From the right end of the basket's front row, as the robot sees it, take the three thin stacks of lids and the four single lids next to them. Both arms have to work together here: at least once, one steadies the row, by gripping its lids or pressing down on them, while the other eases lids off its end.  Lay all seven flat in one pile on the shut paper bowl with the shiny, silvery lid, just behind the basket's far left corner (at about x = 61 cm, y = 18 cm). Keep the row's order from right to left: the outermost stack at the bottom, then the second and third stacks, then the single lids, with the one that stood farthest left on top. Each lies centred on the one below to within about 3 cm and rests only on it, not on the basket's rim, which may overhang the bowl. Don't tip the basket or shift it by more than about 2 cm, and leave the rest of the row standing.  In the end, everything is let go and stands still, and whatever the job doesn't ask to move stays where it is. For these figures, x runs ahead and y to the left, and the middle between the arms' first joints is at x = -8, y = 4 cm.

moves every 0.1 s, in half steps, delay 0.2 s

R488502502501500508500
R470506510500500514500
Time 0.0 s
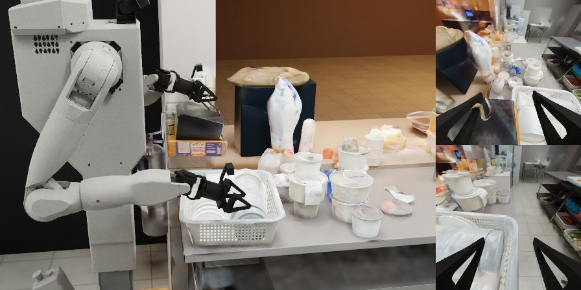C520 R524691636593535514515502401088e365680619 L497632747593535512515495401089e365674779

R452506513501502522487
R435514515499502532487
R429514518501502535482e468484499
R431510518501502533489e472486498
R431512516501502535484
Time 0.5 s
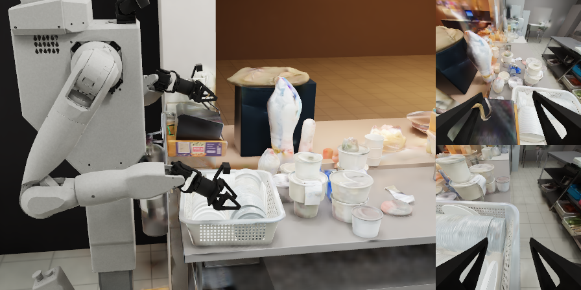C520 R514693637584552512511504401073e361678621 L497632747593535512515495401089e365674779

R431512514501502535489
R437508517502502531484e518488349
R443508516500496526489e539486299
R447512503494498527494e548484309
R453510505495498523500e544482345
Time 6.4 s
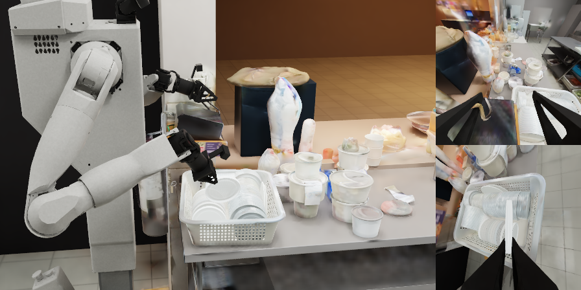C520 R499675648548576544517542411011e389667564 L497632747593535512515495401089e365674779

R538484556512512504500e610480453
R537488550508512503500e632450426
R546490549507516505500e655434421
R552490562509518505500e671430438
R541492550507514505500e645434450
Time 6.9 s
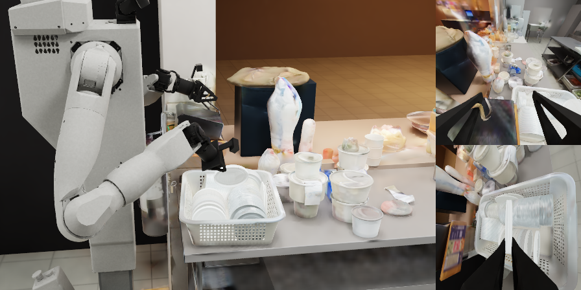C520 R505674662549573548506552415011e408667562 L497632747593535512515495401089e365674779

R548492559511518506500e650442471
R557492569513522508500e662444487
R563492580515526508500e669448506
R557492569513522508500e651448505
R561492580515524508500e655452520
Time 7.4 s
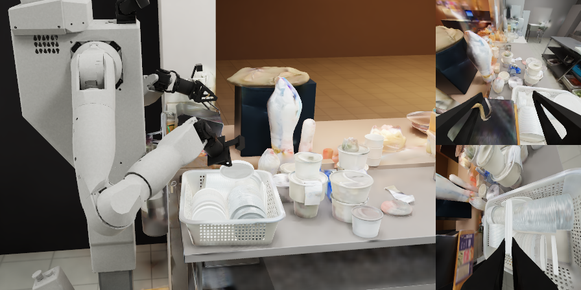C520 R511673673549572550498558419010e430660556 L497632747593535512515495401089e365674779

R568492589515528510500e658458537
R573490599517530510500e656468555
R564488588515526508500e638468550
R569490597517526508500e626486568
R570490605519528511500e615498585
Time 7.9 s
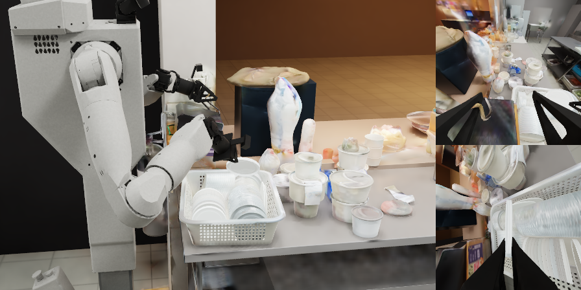C520 R516674682550571549488562423011e446657559 L497632747593535512515495401089e365674779

R573490609521528511500e601512597
R556488589515520506500e578506578
R547490579514516504500e556512573
R541496568516514504500
R539508564515516506500
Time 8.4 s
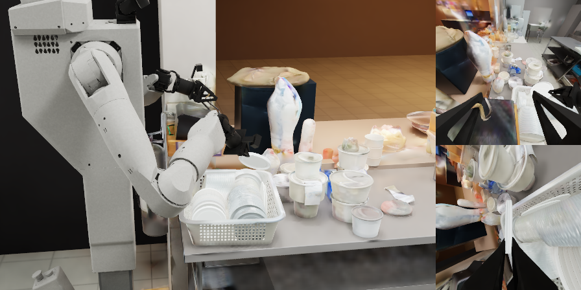C520 R528674700553569549471569433011e463657573 L497632747593535512515495401089e365674779

R522514542507510505500
R519514547510512499500
R531516551513518496500e511516550
R541530554511522495500e512520560
R536532560511520495500
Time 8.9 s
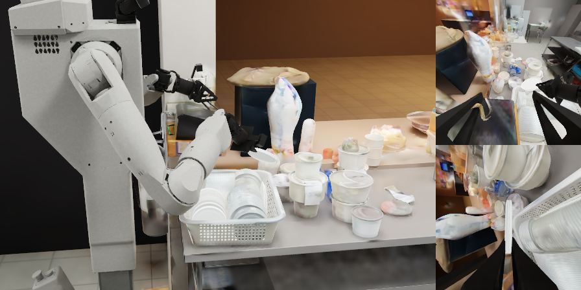C520 R537676712558565548462575445011e467663587 L497632747593535512515495401089e365674779

R540526558515520494500
R539532554515520496500
R521524533508512499500
R520530533506512499500
R531530541511518495500
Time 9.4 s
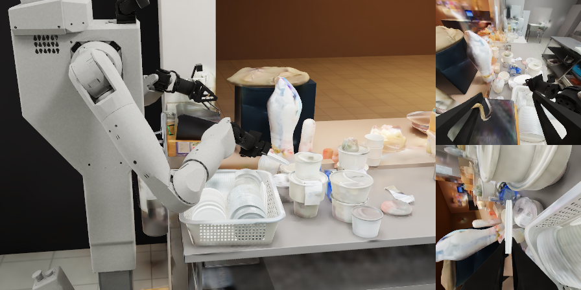C520 R547684724569558543457581461011e467669602 L497632747593535512515495401089e365674779

R544540545511522495500
R516528541508512499500
R514522532506510499500e472522555
R520524527507510497500e468524556
R526536518506512499500
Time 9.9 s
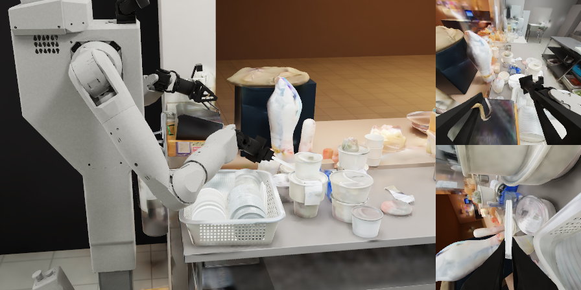C520 R555691733576553538455585473011e464673616 L497632747593535512515495401089e365674779

R513530522506508501500
R506516517
R505510511
R510510503e481510520
R510512499e479512521
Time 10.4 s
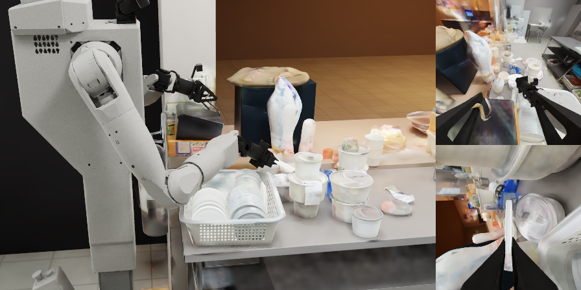C520 R559697737579550535454586479011e459677625 L497632747593535512515495401089e365674779

R506514501
R497518508
R501516506
R506510503
R502504502
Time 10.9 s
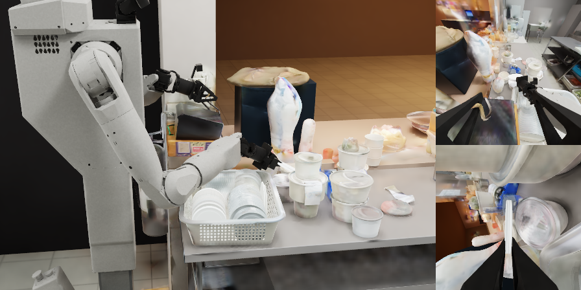C520 R562700736580550534454587480011e457678628 L497632747593535512515495401089e365674779

Re491504507
Re493504507
R497500504
hold
hold
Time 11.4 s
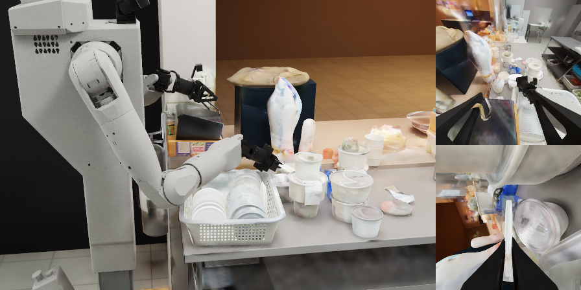C520 R563701735580550534454587480011e456678629 L497632747593535512515495401089e365674779

hold
R492508499502502498507
R485518494505502497500
R479532493497500510514
R481540491491500523500
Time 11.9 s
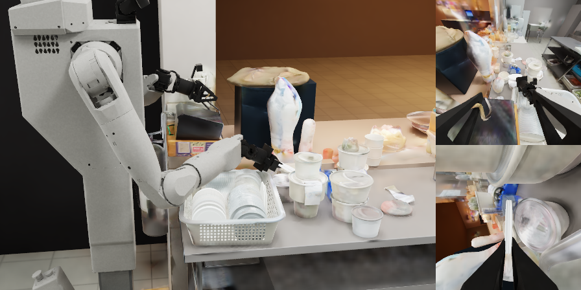C520 R563701736580549534455587481011e455678629 L497632747593535512515495401089e365674779

R489502494494500513513e502500502
R489474492497500504506e494502497
R468464483
R448464480
R439472473
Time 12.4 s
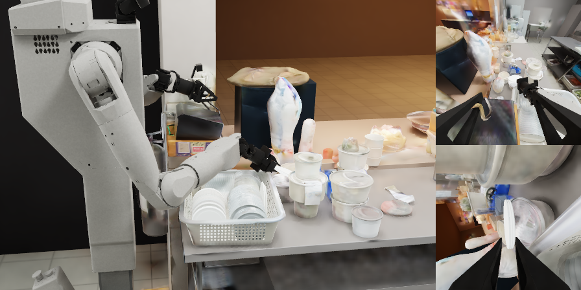C520 R558702734576557532448582478024e453679628 L497632747593535512515495401089e365674779

R448480468
R458486472e465514475
R453470473e465512477
R441458473
R464462487
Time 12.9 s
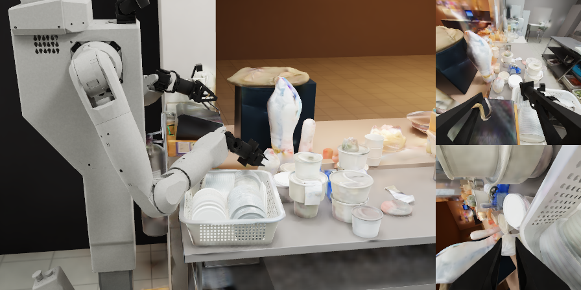C520 R545695729575557532448582477024e448681621 L497632747593535512515495401089e365674779

R493488489
R505506491
R503502494
R505500495
R503500494
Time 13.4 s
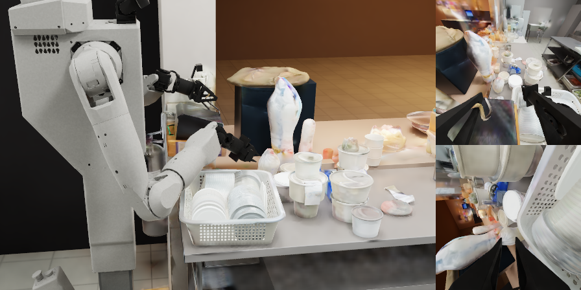C520 R538690728575557534447582477024e445683618 L497632747593535512515495401089e365674779

R503500496
hold
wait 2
R495496491500494498500 L493506481500508500491
R488494482499486494500 L487514462498514498491
R484492471495480491500 L480522445498520498477
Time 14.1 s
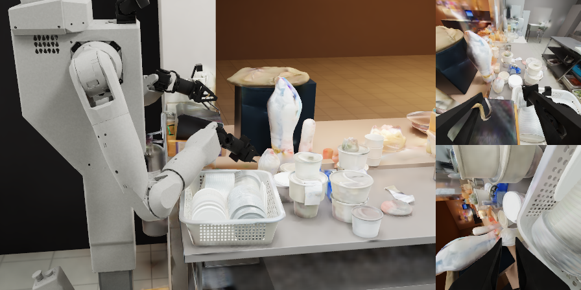C520 R538689727575557534448582477024e445682615 L497632746593535511513494401085e364673781

R479496465495478491500 L475528438500522498482
R480496467495478491500 L476526440500522498492
R479496467495478491500 L478526442500522498483
R476494468495476491500 L477524438499524496482
R478494469495478491500 L478524442498522498491
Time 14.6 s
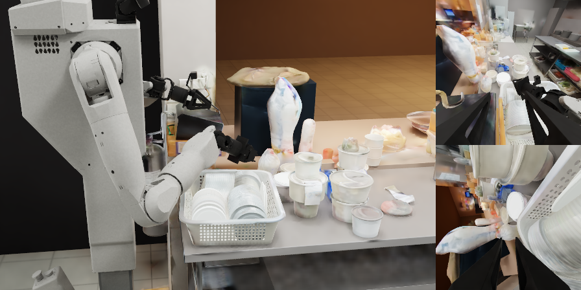C520 R536686720573551545460586467024e444680603 L492637733594532494496493400057e358667787

R479496467495478491500 L476528442500522498482
R477494466495476491500 L478526440501522496482e501474535
R478494469495478491500 L480526443500522498491
R479498467495478491500 L479530447500522498485
R477498466495476489500 L480532445499522496485
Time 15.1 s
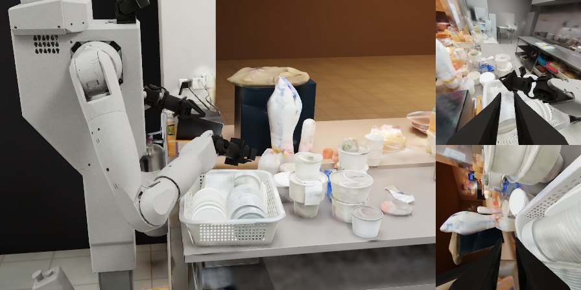C520 R531683713568546557477587457024e444676587 L486643716592529474475491403023e355661795

R479500467495478491500 L481532451499520496494
R481504465493480493500 L482540459500518498495
R478500469493478491500 L482546459500518498494
R478496471495478489500 L482550459502516498500
R479502465493480493505 L481558465502514500500
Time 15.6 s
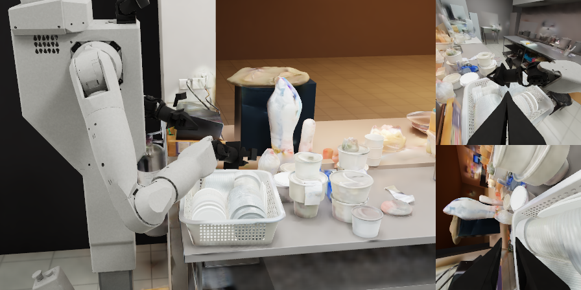C520 R526682706559543568494587451024e443668573 L480651702586526457458490410000e355657799

R475506462488482496505 L482560471500512500500
R475502462488482496500 L479566475500512500500
R474502458484488500510 L479568475502512500500
R473504452477494505510 L479568475502512500500
R466504453475494506507 L479568475500512500500
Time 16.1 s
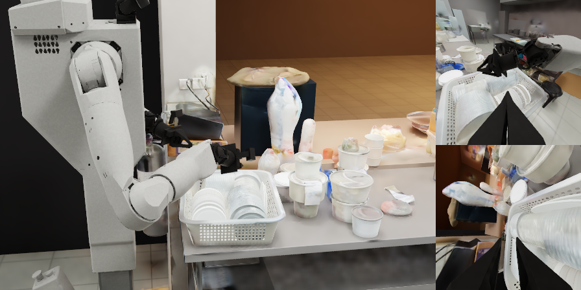C520 R520682698550545574507583444028e443660561 L475666693580525446447490416000e355656800

R466506455477494505510 L488568474500512500500
R468510453477494505509e492472471 L496568473502512500500
R468514453477494507506 L499564476502512498500
R464516454477496509510 L523554477502498500500
R467516451475496506510 L545552480504484503500
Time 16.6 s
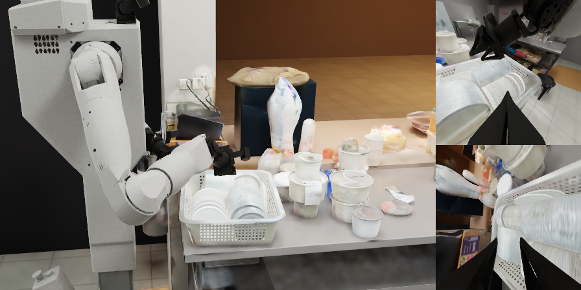C520 R513684686544562565507569428040e443652552 L470683686573527437437490423000e356658798

R468514453475494505507 L558544476502480502500
R463518446473494506510 L535522481500490502500
R460518442471494508510 L513504492
R470512455479494507506
R474512458479494505510e511464477
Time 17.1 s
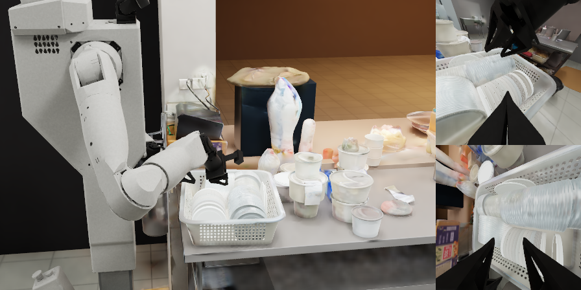C520 R505689673539578550506551414053e442645546 L478694681577529444444490418000e358667787

R472514454477496505510e513462480
R474508454479496505507
R494498473488498500500
R487506480490498503509
R485506480489498505509e534454487
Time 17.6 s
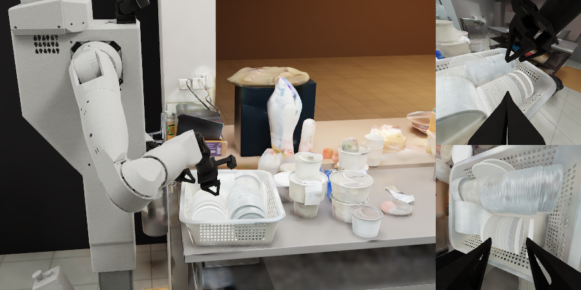C520 R497692662533588535508535407062e443637541 L478693681577529444444490418000e358667787

R489500480490496503506
R501496476488498498500e546440488
R505494479490500499500e548440491
R501494480490500501500e546442492
R497498479490498501500e543444494
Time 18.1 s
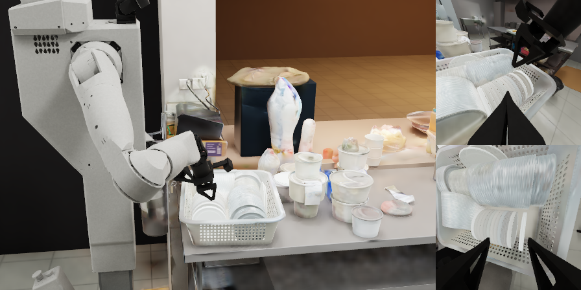C520 R494695659530591530509528405069e449630539 L478693682577529444444490418000e358667787

R499496478490498501500e541444496
R501494478490500499500e535450495
R504494484494500499500e525462497
R505492491e516476498
R509490495
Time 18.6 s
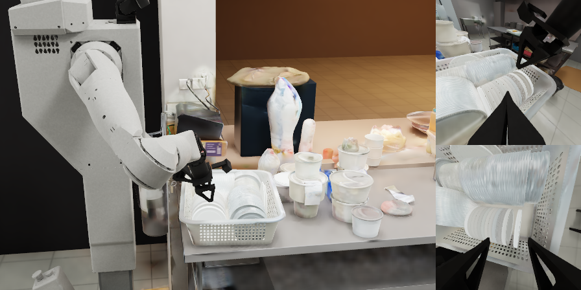C520 R492696656528593525510523403069e455622539 L478693682577529444444490418000e358667787

R504494501
hold
hold
hold
R496506499 L526508488506502503500
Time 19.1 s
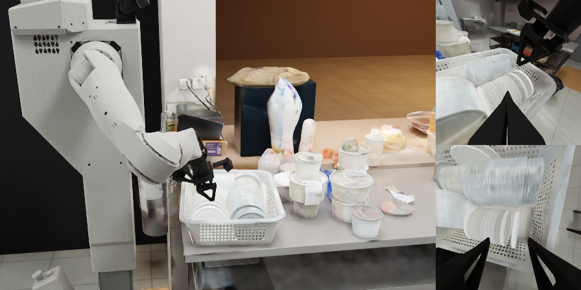C520 R493694655530592524510522403069e457619538 L478693682577529444444490418000e359668786

R496510499 L552516475514504504500
R498510500 L563510473512502502500
R496518499 L548506462512502502500
R496522497 L526516457513504506500
R495520495 L514518462509504505500
R496520497498502500500 L522514477
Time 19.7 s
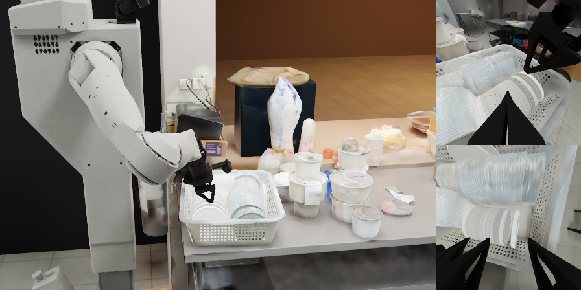C520 R492696654529593524510522403069e457620538 L488697677575539446442498418000e367674781

R498520500 L523512483
R496520501 L518514486
R495518503 L511512492
R499516504 L503512492
R499512504 L501508494
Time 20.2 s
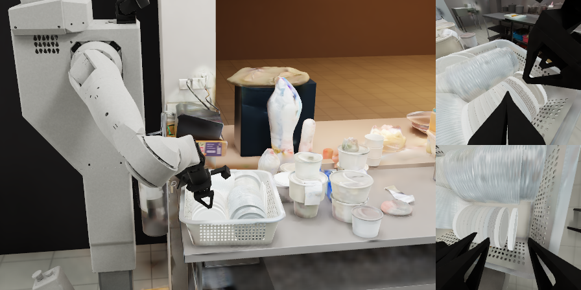C520 R491701654529593523509521403069e456621539 L491702672574542447442500419000e372678776

R499512506 L498508498
R501514506 L496512499
R501512506e497516506 L496512499
R499506504e495514503 L496512499
R494506501 L494514499
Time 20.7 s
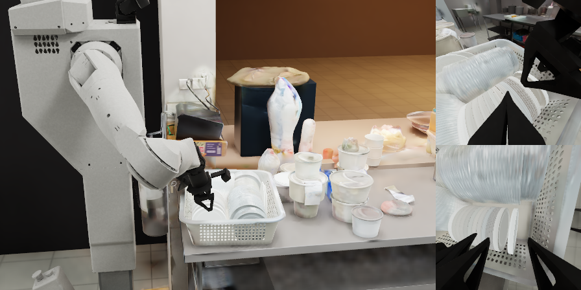C520 R492704654529593523509521403069e457623540 L492703671574541447442500419000e372678775

L494512499
L494512499
L494512499
L494512499
L494512499
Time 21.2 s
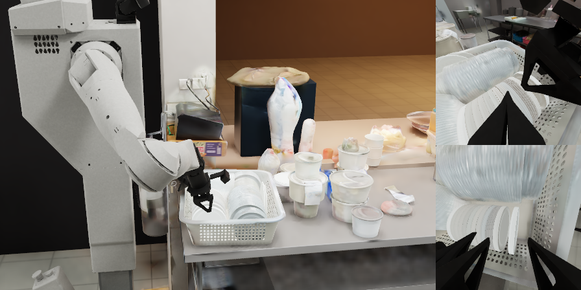C520 R491705655529593523509522403069e456624540 L492703671575540446442500419000e372678775

L494510499
L496510499
L496510499
L496508499
R505500509 L498508500
R510498518 L498508500
R505500521 L498506502
R502500516 L498508502
R499506508 L498508502
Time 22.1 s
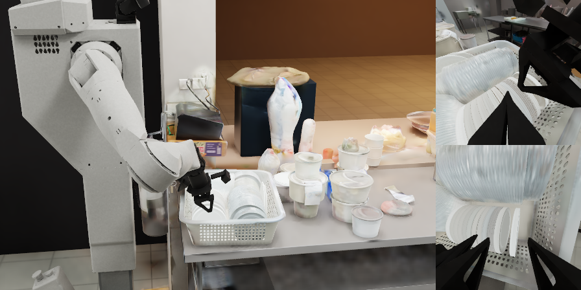C520 R491705656529593523509521403069e457626541 L491703671574539446441500419000e372678775

R500510502 L498508502
R500510500 L498508502
R500510500 L498508502
R498508498 L498508502
R499506496 L498506502
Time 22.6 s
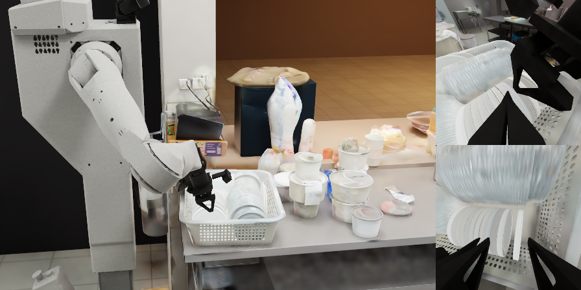C520 R492706658529593523509521403069e458627543 L491703671574539446441500419000e372678775

R499504490 L498508502
R498504486 L498508502
R498504488 L498508502
R497504490 L498508502
R497504495 L498508502
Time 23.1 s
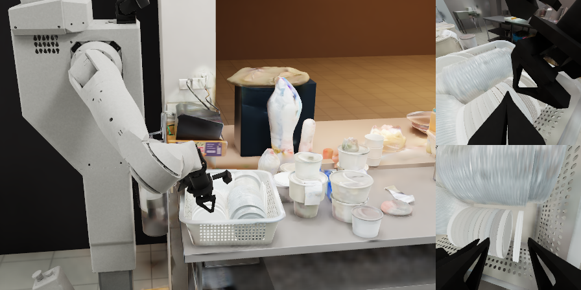C520 R493706657530593524509522403069e458626542 L492703671575539446441500419000e372678775

R496502497 L498506502
R496502497 L498508502
R497502495 L498508502
R497504495 L498508502
R496502497 L498508502
L498508502
L498506502
L498508502
L498508502
R499504490506500501500 L498508502
R501504480512500502500 L498508502
R502506470514500500500 L498508502
R505506466512502500500 L498508502
R503494478508502499500 L498508502
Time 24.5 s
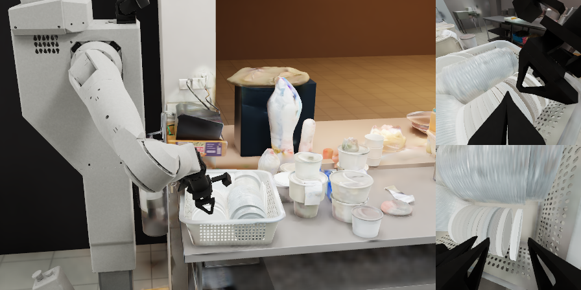C520 R492707655528591530510528405069e454624539 L491703671575539446441500419000e372678775

R503480490 L498508502
R495490507493500503500 L498508502
R485504520483500508500 L498508502
R485510534482500510500 L498508502
R488508539489498508500e535544539 L498508502
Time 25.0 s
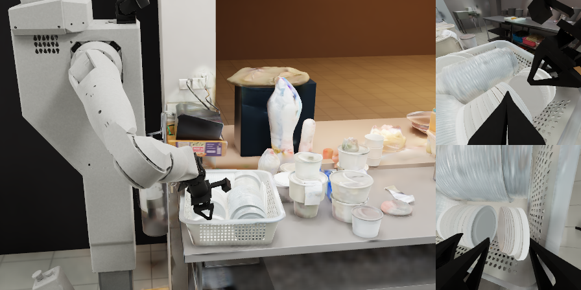C520 R491709648527593526506525404069e451620536 L491703671575539446441500419000e372678775

R490506531491498507500e565498538 L498508502
R495502521496502501495 L498508502
R507492519497504495495e567466526 L498508502
R525482526499504490495e565468527 L498508502
R526478532502504488490e561472529 L498508502
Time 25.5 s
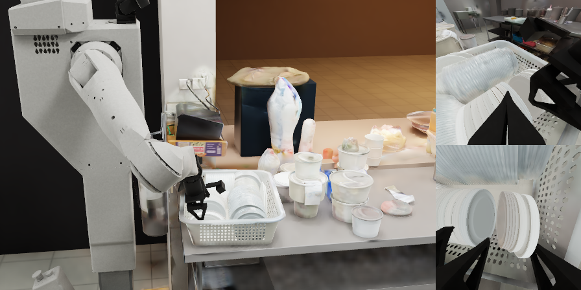C520 R484713652519597516505515401066e461625543 L491703671575539446441500419000e372678775

R522478531504504488495e555476528 L498508502
R518482529503504490490 L498508502
R517482525503502492490 L498508502
R508488517503500496490 L498508502
R505492511502500498490 L498508502
